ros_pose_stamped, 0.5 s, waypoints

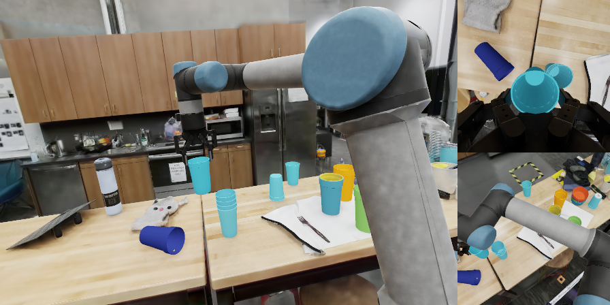R 504 370 301, 0 -1 -100, 6 -100 1, 71. Camera -211 438 495, 94 -23 -24, -26 -96 -10
pose: {position: {x: 0.5043, y: 0.3697, z: 0.3015}, orientation: {x: 0.999, y: 0.032, z: 0.001, w: 0.003}}
gripper: {position: 0.0708}

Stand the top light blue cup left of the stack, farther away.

pose: {position: {x: 0.5898, y: 0.3968, z: 0.1745}, orientation: {x: 0.997, y: 0.074, z: 0.001, w: 0.003}}
gripper: {position: 0.0308}
